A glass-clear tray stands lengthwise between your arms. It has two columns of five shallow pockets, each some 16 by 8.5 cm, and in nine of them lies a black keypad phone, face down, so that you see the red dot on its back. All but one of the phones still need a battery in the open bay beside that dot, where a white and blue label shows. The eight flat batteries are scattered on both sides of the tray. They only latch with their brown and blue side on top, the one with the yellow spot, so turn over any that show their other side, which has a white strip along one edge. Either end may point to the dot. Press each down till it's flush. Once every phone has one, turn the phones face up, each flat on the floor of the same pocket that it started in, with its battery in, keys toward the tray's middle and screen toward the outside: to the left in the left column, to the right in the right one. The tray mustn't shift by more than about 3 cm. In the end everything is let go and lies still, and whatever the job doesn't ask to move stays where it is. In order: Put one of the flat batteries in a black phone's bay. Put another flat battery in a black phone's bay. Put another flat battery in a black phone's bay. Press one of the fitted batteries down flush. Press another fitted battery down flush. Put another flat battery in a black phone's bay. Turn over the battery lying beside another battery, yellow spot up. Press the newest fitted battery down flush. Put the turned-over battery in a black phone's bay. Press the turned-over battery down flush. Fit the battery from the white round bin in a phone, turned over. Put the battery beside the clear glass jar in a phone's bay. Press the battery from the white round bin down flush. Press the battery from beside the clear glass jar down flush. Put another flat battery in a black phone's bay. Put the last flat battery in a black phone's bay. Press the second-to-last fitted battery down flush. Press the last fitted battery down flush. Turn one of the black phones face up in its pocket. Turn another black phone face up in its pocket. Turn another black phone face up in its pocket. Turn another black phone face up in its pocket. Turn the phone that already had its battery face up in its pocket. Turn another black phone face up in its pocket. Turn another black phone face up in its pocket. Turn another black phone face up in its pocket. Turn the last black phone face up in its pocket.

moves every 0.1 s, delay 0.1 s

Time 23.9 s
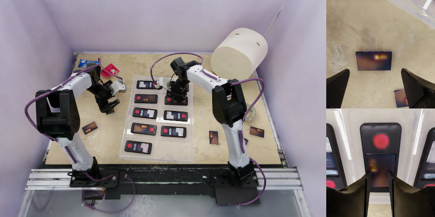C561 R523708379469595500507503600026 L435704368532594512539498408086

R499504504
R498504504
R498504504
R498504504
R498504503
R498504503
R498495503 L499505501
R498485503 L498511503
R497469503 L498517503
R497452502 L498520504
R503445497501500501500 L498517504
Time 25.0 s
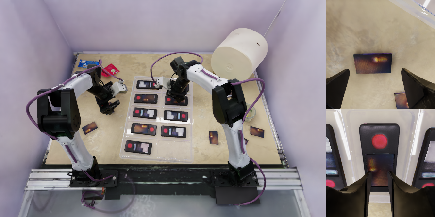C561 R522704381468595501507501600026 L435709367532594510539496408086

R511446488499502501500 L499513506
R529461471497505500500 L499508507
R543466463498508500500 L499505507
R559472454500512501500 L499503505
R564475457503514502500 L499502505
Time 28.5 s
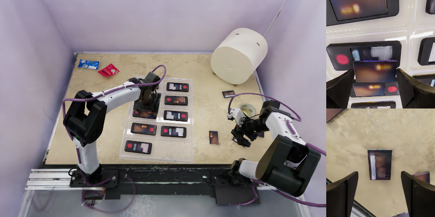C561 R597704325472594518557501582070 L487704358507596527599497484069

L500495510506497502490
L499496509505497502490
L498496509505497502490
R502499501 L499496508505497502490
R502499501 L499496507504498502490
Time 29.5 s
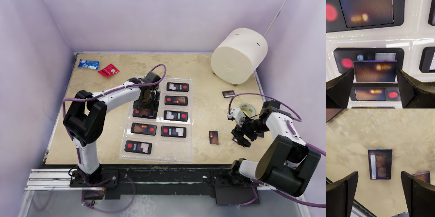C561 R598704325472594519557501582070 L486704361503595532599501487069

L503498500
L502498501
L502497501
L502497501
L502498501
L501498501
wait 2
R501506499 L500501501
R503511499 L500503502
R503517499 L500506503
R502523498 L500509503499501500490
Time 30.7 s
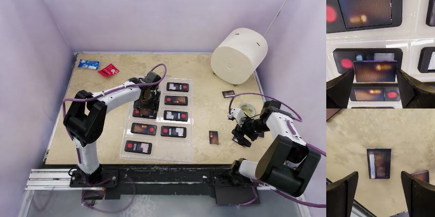C561 R599704325473594520558500582070 L486703361504594533599500487069

R500525497 L500509502
R499522497 L499509501
R500517499 L499507500
R500514499 L499505500
R499512498 L499505500
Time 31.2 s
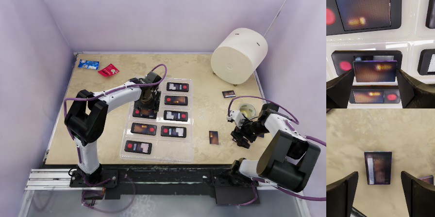C561 R599709325472594519557500582070 L487704362504594533599500487069

R498511497 L499505500
R498510496 L499505500
R497509496 L500504499
R497509495 L500505499
R497509495 L500506499
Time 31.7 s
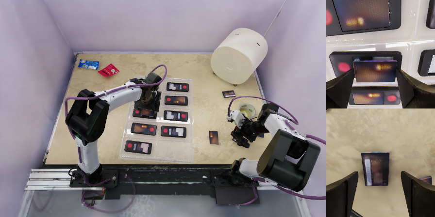C561 R599710326473594520557499582070 L487706362504595532599500486069

R497509495498500501490 L499507500
R499507498499500501490 L499508499
R500504500500500500480 L498507498
R499504499499500500487 L497506496
R499505498499500501473 L496505496
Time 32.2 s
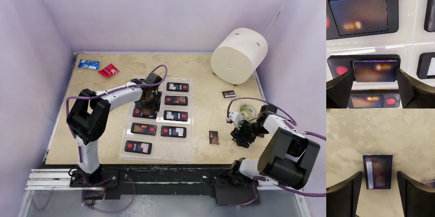C561 R599712325472594519558500582049 L488707363505594533599499486069

R499506498499500501481 L496505495
R499497498499500500486 L496505495
R499487497499499500488 L496505495
R493467500499500503488 L496505495
R489447504500501506488 L496504496
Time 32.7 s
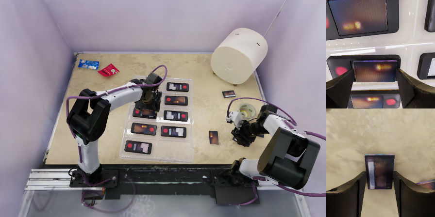C561 R598711324472594518557502582043 L488707362505594533599500486069

R475429515503505514490 L497503498500500501514
R460424518503508522490 L498502499500500501512
R439433519501511533490 L498495499500500500511
R426442520500512540490 L498489498
R420447524501514545490 L498480498
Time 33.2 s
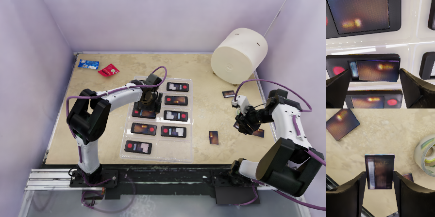C561 R589687335456585529562505578043 L487708362505595532599500486080

R420447529502515547490 L498471498
R423444534503516546490 L499467499
R427441540506516545490 L501463502
R433443539508515541490 L502467503503500498500
R439447535507513539490 L502471503503500498500
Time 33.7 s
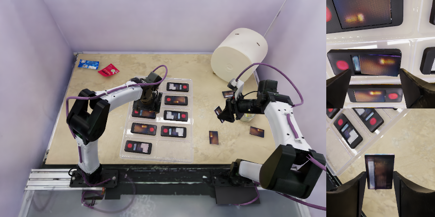C561 R561673346426553542565537566043 L486704360503596529599502486080

R446449535507511536490 L502479503503500498468
R451448536508510534490 L503485504504500498468
R453446536509510533490 L503493505504500497477
R453443536511511533490 L503500505504500497500
R450440539512513534490 L503507505504500497500
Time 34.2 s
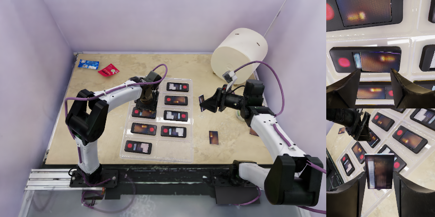C561 R543664355418523552555558560043 L486705360503595530599501485049

R449439543512515536490 L503512504503500498500
R450438544513517538490 L504511505503500498500
R454434544514519539490 L504512506503499498500
R468437536514518533490 L503512506503499498500
R481440528514516528490 L503512506502499498500
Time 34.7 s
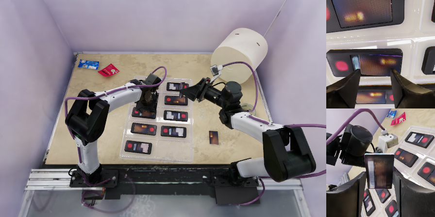C561 R523659366421499561542572556044 L486707360504595531599501485048

R495443520514513521490 L503512505
R501449514513510516490 L503511506
R502456510512507511490 L503511505
R501463507510504509490 L503511505
R500467505509503507490 L503511505
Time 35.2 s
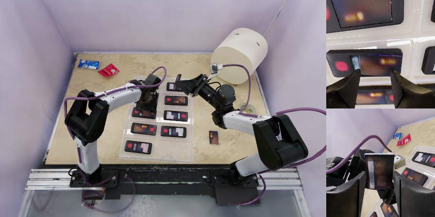C561 R522652370428486568538574556044 L486707360504595531599501485048

R499469504508503507490 L503511506
R500474503507502505490 L503511505
R500482501505502504490 L503511505
R501490500503501502490 L503512505
R501496500 L503511505
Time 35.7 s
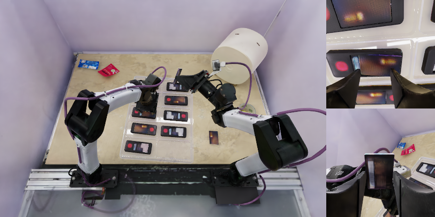C561 R522645372430478568536572560044 L486707360504595531599501484048

L503511505
L503511505
L503512505
L503512505
L503502505
L503493505
L503476505
L503460505
L504449505502502498500
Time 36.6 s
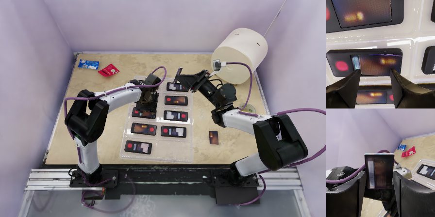C561 R522645372431477568535572560044 L486705360504595530599501484048

L504443504503506498500
L504454500503518497500
L504463497502528497500
L506472496503539496500
L508477497503547496500
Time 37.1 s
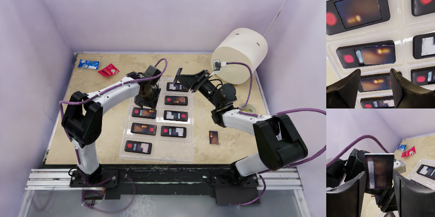C561 R522645372431477568535572560044 L488695361511595530594500465048

L509479498504552495510
L510481498504555493510
L511483498505556492507
L512484498505557492500
L513486497505558492500
